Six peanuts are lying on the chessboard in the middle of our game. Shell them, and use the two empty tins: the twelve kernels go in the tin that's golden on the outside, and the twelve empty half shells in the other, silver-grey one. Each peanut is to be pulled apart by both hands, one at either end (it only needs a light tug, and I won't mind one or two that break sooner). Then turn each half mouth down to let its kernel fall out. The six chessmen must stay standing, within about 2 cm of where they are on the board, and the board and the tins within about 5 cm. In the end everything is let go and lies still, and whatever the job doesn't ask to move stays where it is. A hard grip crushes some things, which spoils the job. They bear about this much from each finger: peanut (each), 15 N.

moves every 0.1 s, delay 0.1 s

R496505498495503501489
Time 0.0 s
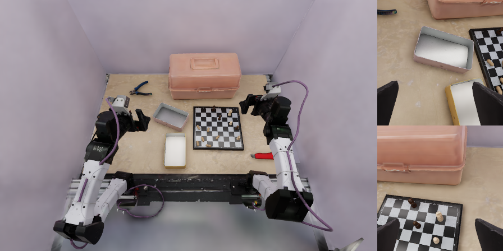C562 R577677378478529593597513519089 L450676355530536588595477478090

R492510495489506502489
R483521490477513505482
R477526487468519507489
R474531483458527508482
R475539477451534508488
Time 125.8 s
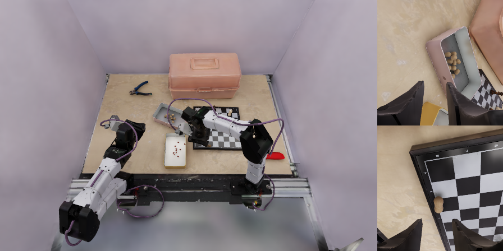C562 R528726345500600500519500598035 L444709360494549587556429544028

R502501499
hold
hold
hold
hold
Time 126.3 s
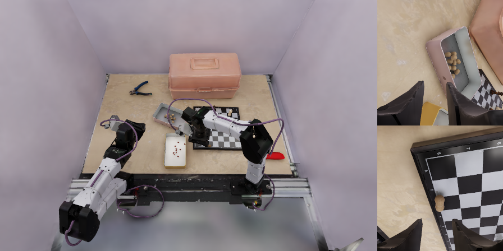C562 R528726344501600499519501598035 L444709360494549587556429544028

R499503501
R499505502
R498510504
R497516505
R497521505
R496526505
R496528505
R496528506
R496523505
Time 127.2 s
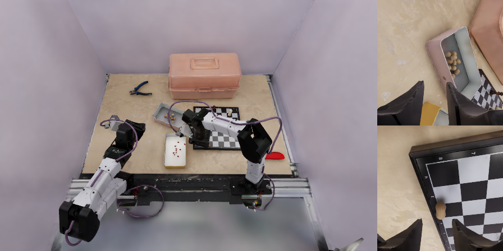C562 R529732344502600498518501598035 L444709360494549587556429544028

R497519505
R498514504
R498512503
R498510503500500501495
R498509503500500501495
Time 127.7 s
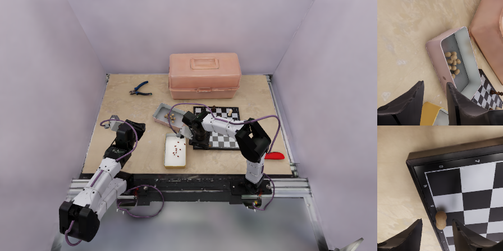C562 R529734344502600499518501598034 L444709360494549587556429544028

R498508504500500501494
R497507504500501501494
R497507504500501501494
R497507503500501500494
R498506501499500500494
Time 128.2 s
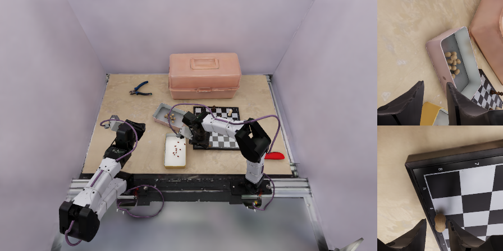C562 R528735344501600500518500598023 L444709360494549587556429544028

R499505500499500500494
R499502500499500500494
R500500500500500500494
R501500500500500500494
R501500500500500500494
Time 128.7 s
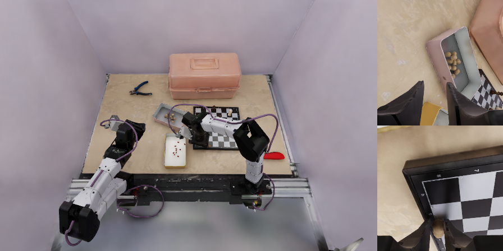C562 R528736344501600499518501598015 L444709360494549587556429544028

R500500500500500500495
R500500500500500500495
R500500500500500500507
hold
hold
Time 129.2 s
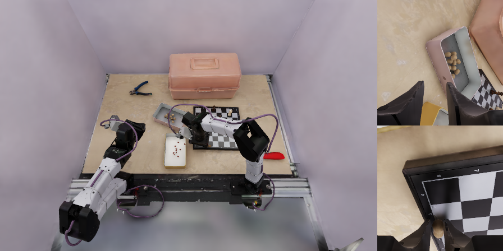C562 R528736344501600499518501598014 L444709360494549587556429544028

hold
R500492500 L508499497502500497500
R500485500 L517498494504500494500
R500470500 L535498488507499486500
R499454501 L548498482510498480500
R495440503500506503500 L559499478512495474500
R494433503499511506500 L561497479514491469500
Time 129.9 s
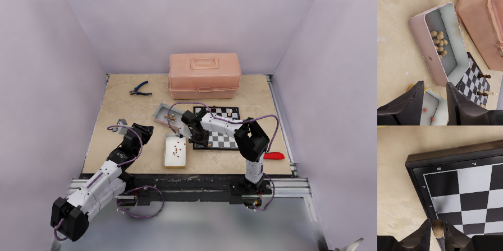C562 R527728346501600499519501598014 L465709352511542590546417532028

R491436502495525511500 L558498482515487467520
R489443500492536516500 L552500487515484466520
R484459499488548521500 L537498493514483469514
R478472498486555524500 L527491498514484470500
R470478499485560528500 L511483504512486474500
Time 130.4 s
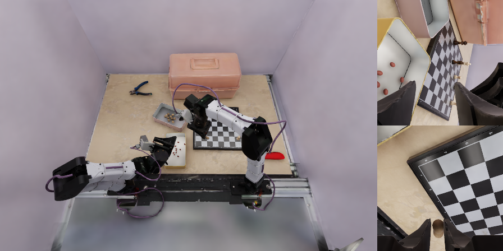C562 R524716349486599494554513583014 L487717344518531593527407526047

R463481503486562530500 L500479507510488479500
R460482506487564532500 L493484505506491487500
R457481511489564533500 L492491503504494493500
R455479516490565534500 L492498501502496498500
R453477521491565535500 L493502500501496500500
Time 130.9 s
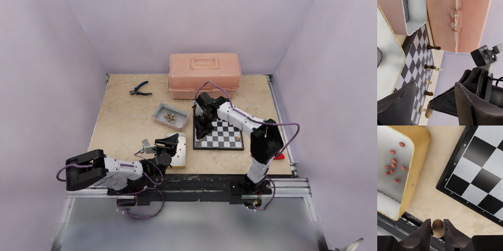C562 R515718348456590503589543514014 L489710346514520597506402519047

R453476526492565535500 L492505499500497502500
R454475529493565535500 L493506499500497502500
R457474530494560533500 L493506499500498503500
R460473529496555531500 L495505499
R466472526499542526500 L497503500
